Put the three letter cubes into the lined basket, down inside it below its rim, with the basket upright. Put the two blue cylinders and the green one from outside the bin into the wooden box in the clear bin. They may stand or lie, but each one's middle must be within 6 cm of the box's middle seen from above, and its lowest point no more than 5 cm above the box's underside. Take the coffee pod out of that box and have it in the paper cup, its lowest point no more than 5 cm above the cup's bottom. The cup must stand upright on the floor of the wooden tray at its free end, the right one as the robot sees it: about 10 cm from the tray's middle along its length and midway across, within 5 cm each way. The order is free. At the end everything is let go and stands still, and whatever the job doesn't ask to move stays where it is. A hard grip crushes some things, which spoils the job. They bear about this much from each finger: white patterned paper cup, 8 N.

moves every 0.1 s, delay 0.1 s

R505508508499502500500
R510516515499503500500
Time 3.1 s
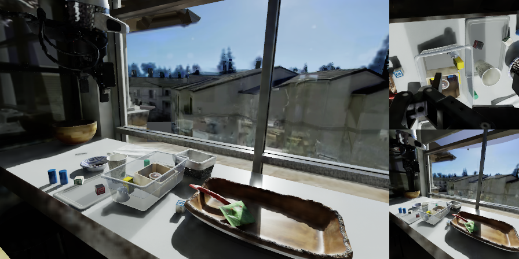C513 R430513382487597521418477552089e378446265

R520532530497507501480
R528545542496511501480
R534556552493516503481
R537562558491520503491
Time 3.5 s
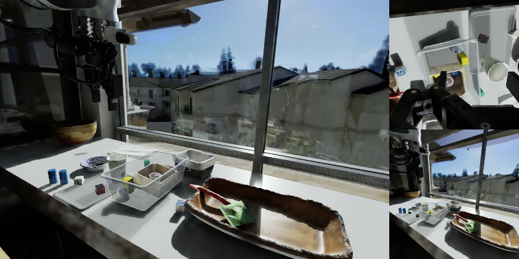C513 R436522391489597521422478558069e384439276

R539564562490523504500
R542563565490524504500
R544562566490525504500
R545562567490525504500
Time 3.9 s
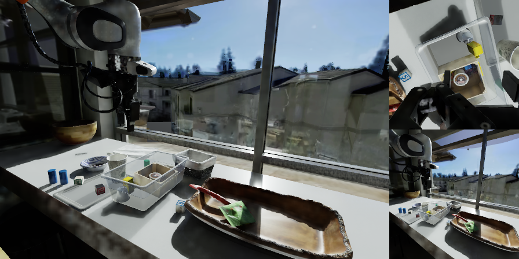C513 R445539404490598515435482574069e394430298

R543565567490525504500
R541567566491524504500
R536570559492521503500
R532571552493518502500
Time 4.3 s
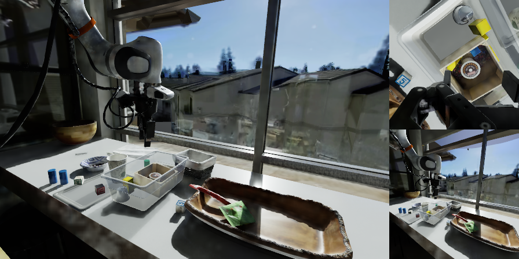C513 R456560422489599508456488589069e411432328

R524566540495512501500
R517559531497508500500
R510544521499505500500
R505531515500503500500
